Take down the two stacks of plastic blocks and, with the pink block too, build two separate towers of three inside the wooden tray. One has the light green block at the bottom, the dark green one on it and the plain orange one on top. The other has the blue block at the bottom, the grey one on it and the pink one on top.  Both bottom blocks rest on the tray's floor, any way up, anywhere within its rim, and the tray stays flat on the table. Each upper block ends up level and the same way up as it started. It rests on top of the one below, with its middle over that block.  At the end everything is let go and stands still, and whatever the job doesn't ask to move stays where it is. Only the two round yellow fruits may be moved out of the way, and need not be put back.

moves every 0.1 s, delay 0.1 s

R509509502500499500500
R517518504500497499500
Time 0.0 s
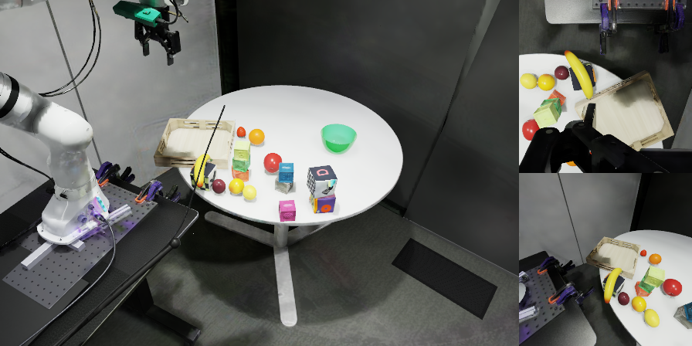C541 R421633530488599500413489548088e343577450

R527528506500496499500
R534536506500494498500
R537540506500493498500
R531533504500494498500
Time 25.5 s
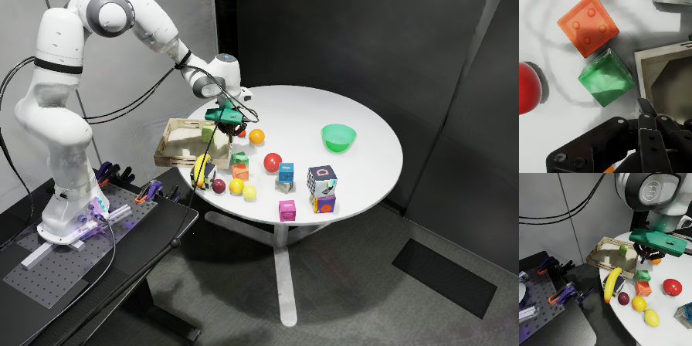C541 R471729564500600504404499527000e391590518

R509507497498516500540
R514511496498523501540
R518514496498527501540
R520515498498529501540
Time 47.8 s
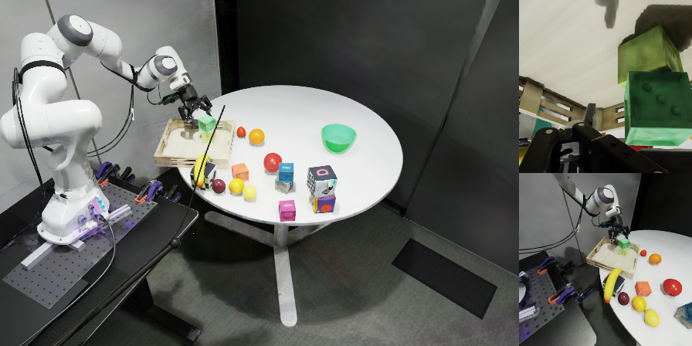C541 R439739606548576456567501574088e342628555

R510504503
R507503503
R505501503
R502499504
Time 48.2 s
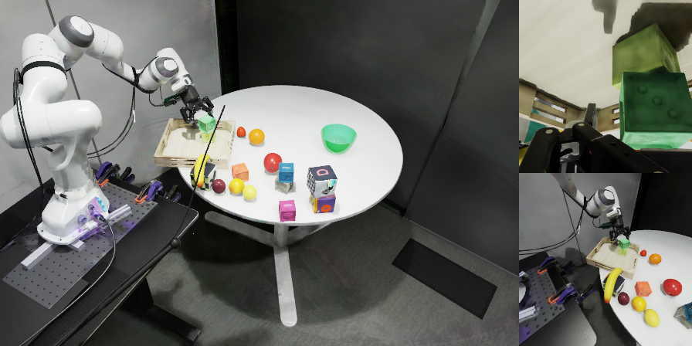C541 R441740605549575456567500574088e343630556

R501498504
R500498502
hold
hold
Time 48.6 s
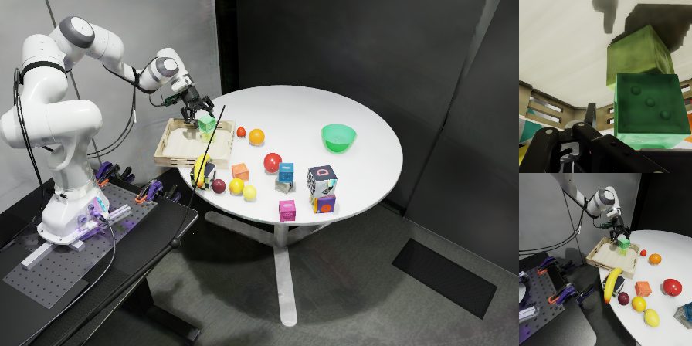C541 R442740607550575457566499575088e343630556

R499499498
R499499498
R499499498
R499499498
R499499498
R498499498
R499499499
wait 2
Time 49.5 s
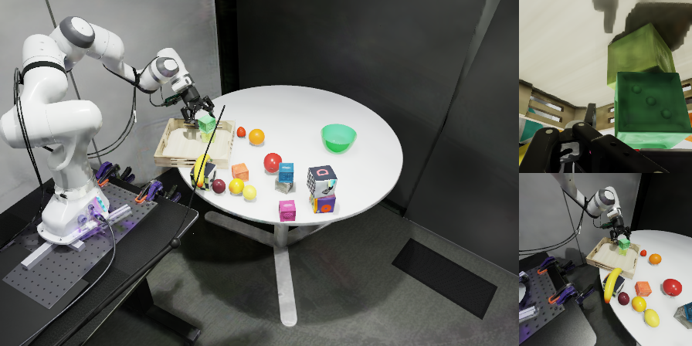C541 R442740606550575456566500575088e343630556

hold
hold
R499500500500500500460
R499500500500500500460
R499500500500500500460
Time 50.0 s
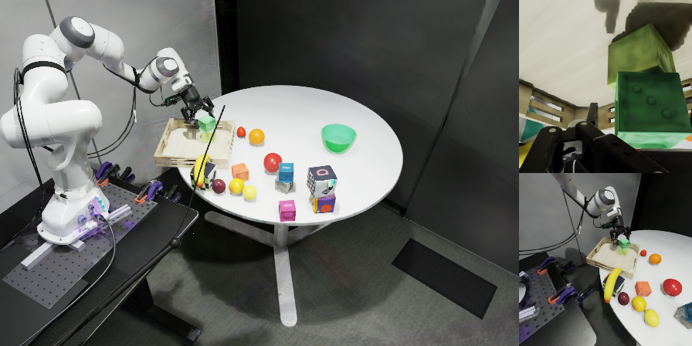C541 R442740606550575456566500575079e343630556

R499500500500500500460
R499500500500500500460
R499500500500500500460
R500500500500500500460
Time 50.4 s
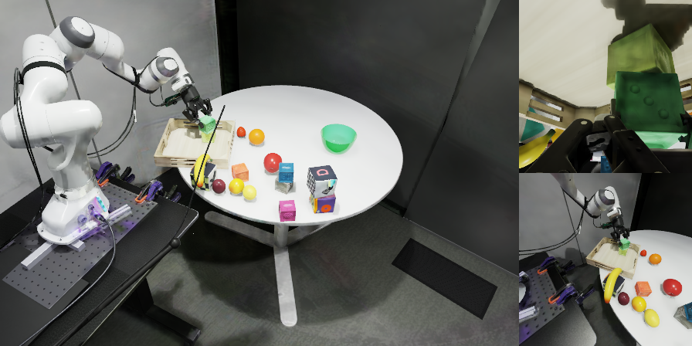C541 R442740606550575456566500575049e343630556

R500500499500500500460
R500500499500500500460
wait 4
R500483499
R500465499
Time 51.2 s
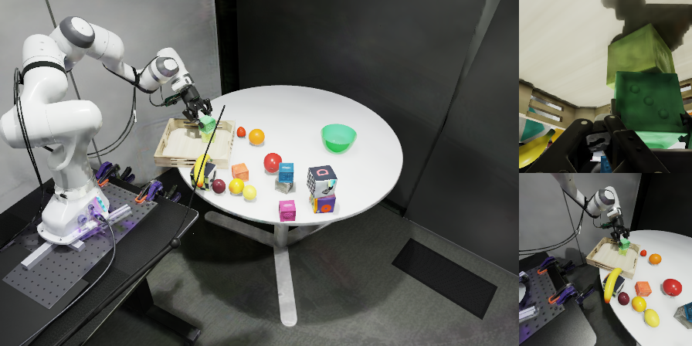C541 R442740606550575456566500575049e343630556

R499467500506500506490
R498473500512500512490
R496485497516501518490
R496495496520501522490
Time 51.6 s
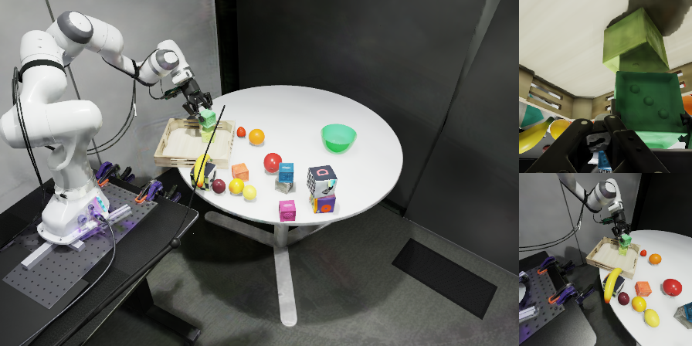C541 R443732608547578459566500575049e345624554

R495501497522501524490
R494503499523501524490
R492502501524501523490
R491500502524501523490
